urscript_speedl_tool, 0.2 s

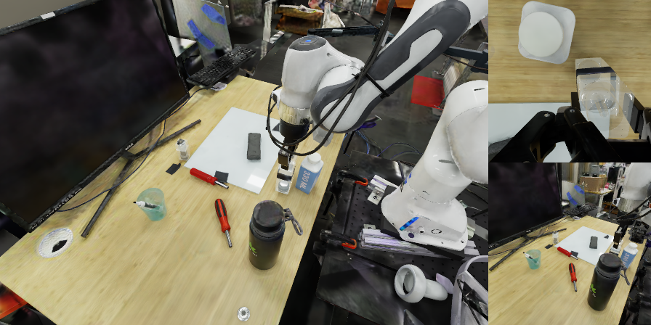R 131 563 512, 2 100 -2, -45 -1 -89, 47. Camera 717, 0 74 67, 100 0 0

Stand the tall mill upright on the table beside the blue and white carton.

speedl(in_tool([0.003, -0.001, 0.030, 0.01, 0.01, -0.05]), a=5)
rq_move(235)
